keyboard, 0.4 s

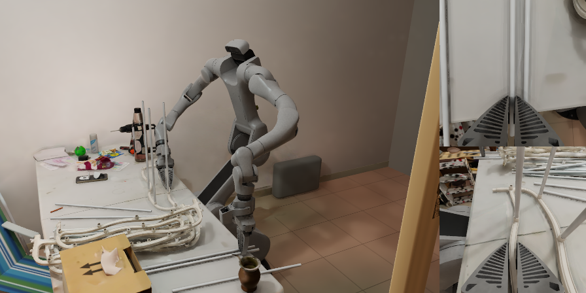R -281 922 1900, 18 71 -68, -96 0 -26, 15. L 91 924 1313, 0 100 0, -32 0 95, 9. Base. Camera 941, 0 34 94, 100 0 0

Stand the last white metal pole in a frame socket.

R> x6 L> d3 r31 w4 k2 q1 j3 x9
